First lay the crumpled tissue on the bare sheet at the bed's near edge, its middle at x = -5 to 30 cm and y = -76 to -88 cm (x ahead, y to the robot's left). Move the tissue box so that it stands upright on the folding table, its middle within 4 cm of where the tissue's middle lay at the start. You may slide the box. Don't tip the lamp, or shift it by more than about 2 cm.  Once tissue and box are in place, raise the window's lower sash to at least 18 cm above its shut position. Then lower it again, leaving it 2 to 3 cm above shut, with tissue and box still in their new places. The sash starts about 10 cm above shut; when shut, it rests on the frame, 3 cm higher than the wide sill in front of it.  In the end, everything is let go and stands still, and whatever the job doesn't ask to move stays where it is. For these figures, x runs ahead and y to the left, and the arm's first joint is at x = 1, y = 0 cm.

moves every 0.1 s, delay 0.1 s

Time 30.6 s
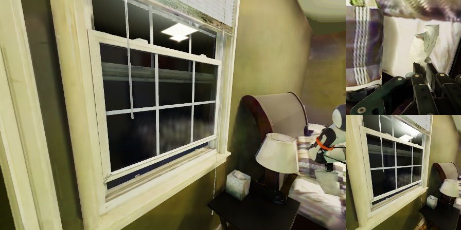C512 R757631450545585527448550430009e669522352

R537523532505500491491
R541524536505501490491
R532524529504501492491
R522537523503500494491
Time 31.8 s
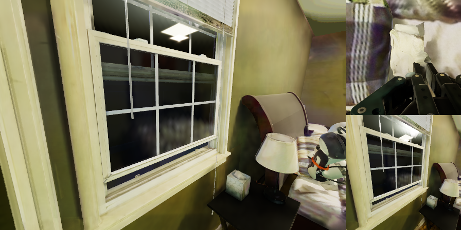C512 R768654459555578531454559434009e673548363

R485547490499500502491
R483547487499500503491
R485541487
R483539485
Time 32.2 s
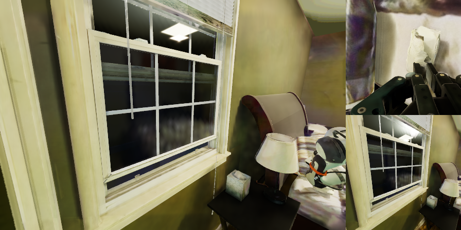C512 R764663457553579530453557433009e672553364

R483536484499501503491
R483534484498501503491
R485530485
R486528486
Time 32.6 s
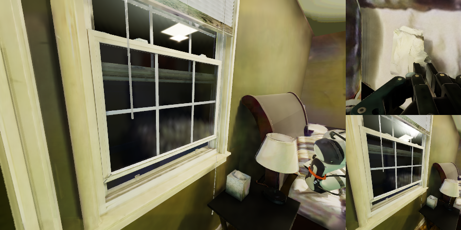C512 R760669455552580529452556432009e671554365

R488526487
R489525487
R490525488499500502491
R490524488
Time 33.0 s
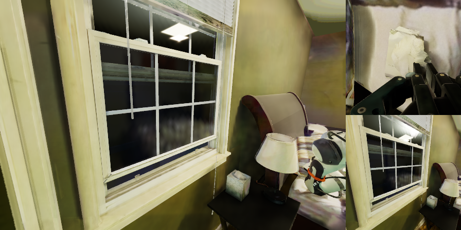C512 R758672453551581529452555432009e669554365

R490524489
R490523490
R491522491
R492520491
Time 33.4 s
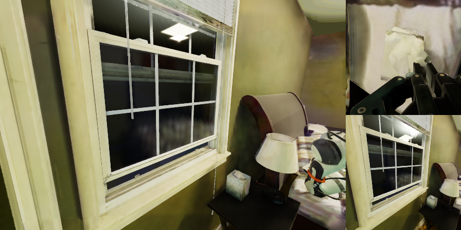C512 R756674452551581529452555432009e669554366

R494519492
R494519492
R495519492
R495518492
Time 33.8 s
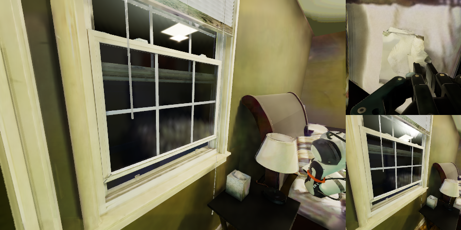C512 R756674451551581529452554432009e669555366

R496516494
R498511496
R498510496
R498510496
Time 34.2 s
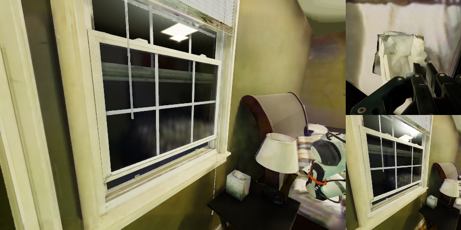C512 R755676451551581529451555432009e669555366

R498510496
R498510497
R498509497
R498509497
R498509497
R498509497
R498509497
R498509497
R498505497
R497501498
R497501498499500501521
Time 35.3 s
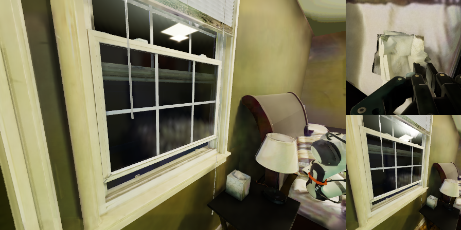C512 R755676450551581529451555432009e669556366

R497501497499500501521
R495499496499500502534
R494494497499501501525
R492479498500501501521
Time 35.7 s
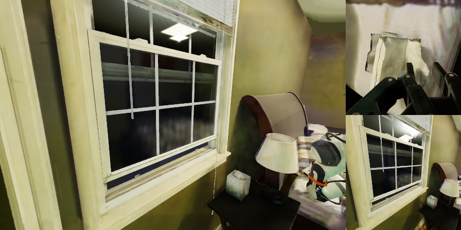C512 R755678449550582528451554431033e668555366

R490465496500500501512
R487445491500500501513
R483429485500501501510
R478420479498501505516
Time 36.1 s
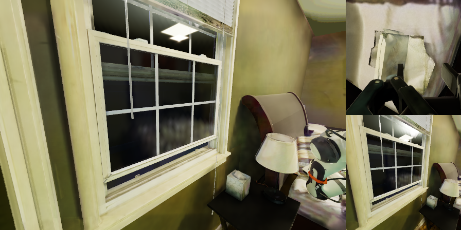C512 R753672449550582529451554431056e667550365

R472418475495501509509
R475438476494501509516
R472439475493499512509
R470439474492498513507
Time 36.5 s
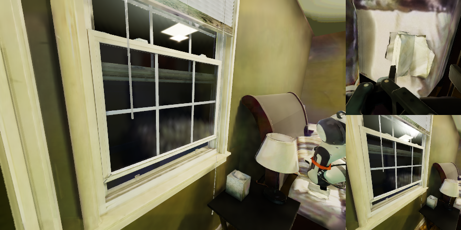C512 R749654445547584526447550432075e665532359

R472442475492498513505
R476443478493497511505
R482457483495497508500
R486472487497497506500
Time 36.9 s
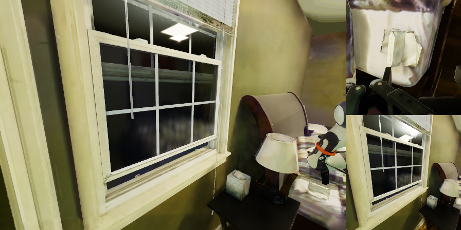C512 R743641440538590520442540429083e668518350

R490484491498498504500
R492490493498498503500
R494491495499498503500
R495489497499498502500
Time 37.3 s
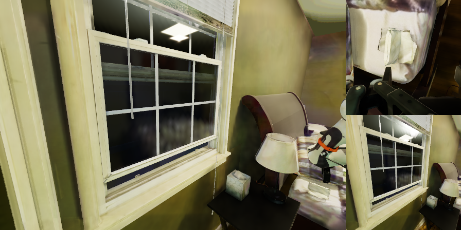C512 R741638438536591519442538428083e668514346

R497488497
R498490498
R498494498
R499498499
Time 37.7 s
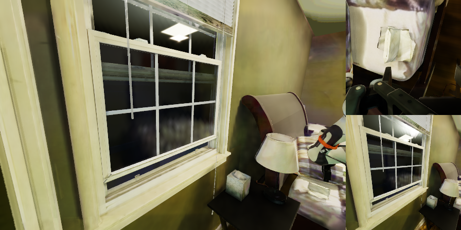C512 R740636438534592519442537427083e668512345

hold
R501503500
R501502501
R501502502
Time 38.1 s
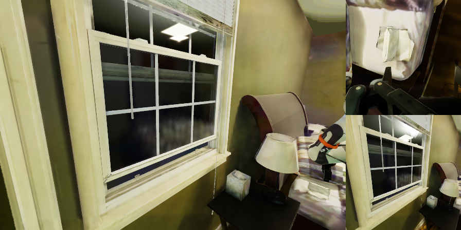C512 R739635437534592519443536427083e667512344

R502501502
R502501502
R502501502
R501501502
R501501502
R492498491499500504500
R483495479497500508500
R473492468495500511500
R467486460494500512500
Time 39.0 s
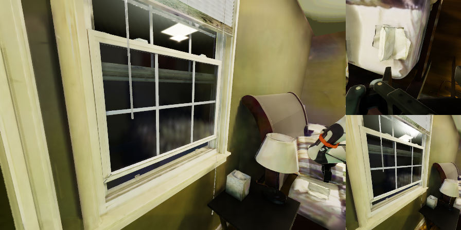C512 R738636435530594518441533426083e668511343

R463483457494499513500
R469484464495499510500
R467486465495499510500
R464488464495500510500
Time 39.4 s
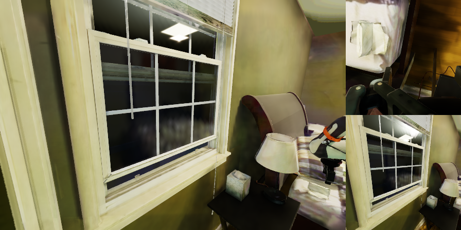C512 R729633426518597513438522425083e668505335

R459489462494500512500
R467490468495500509500
R467489469497501506500
R464490469497502503500
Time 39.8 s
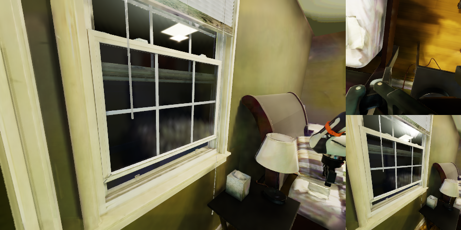C512 R719632419508599508436512424083e666500330

R458491467497503502500
R465491472498504502500
R463490474498505501500
R460491475499506501500
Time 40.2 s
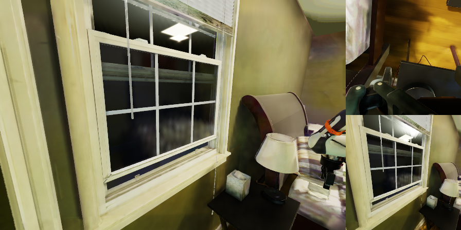C512 R709631412505600506435508424083e661496325

R455492474498507501500
R463492479499506501500
R462492480499506500500
R460492480499506500500
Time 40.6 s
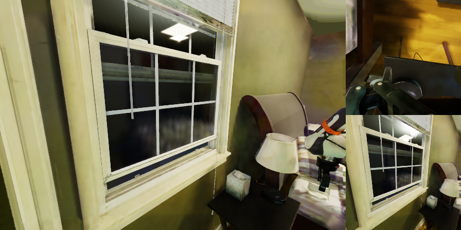C512 R698631407503600504433505426083e656493321

R456493479499507501500
R464493482500506500500
R463492484500506500500
R460492485500507500500
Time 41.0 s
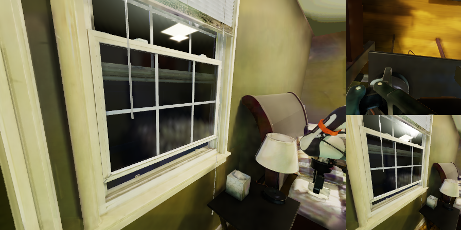C512 R687631402502600502430502428083e652490317

R455493486500507500500
R463493489500506500500
R462493492500507500500
R460493494500508501500
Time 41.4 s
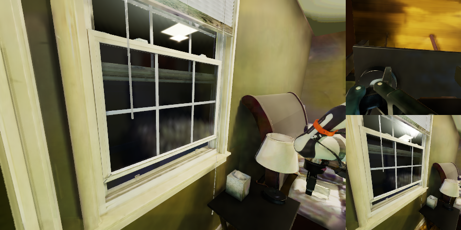C512 R675631399501600500428501431083e648489314

R455494496500509501500
R463494496500507500500
R463494500502510500500
R462494503504513500500
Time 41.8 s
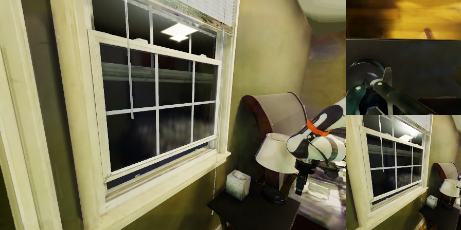C512 R663631399499600500424499435083e644488313

R457494507505515501500
R465495507505512500500
R465495511506512500500
R465495515506513500500
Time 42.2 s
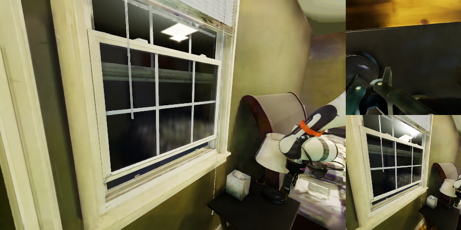C512 R651631401498600502418500443083e642488312

R460496518506515501500
R467497515505512500500
R467499520505512501500
R467501525506513501500
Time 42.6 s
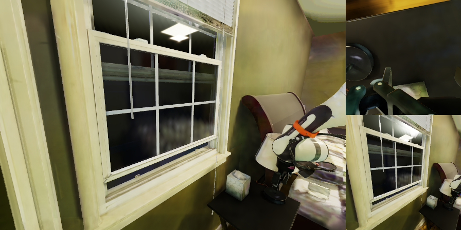C512 R640630405498600507412501453083e640488313

R464502531506514501500
R470503528505511500500
R471504533504511501500
R471504538505512501500
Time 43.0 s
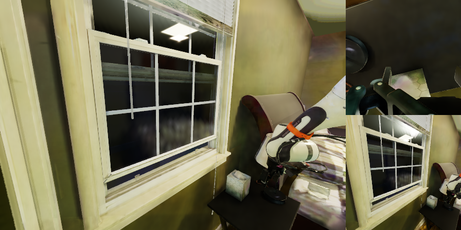C512 R631629410498599512407502463083e639489316

R469505543506514501500
R475505537505511501500
R478507540504512501500
R481507545505513501500
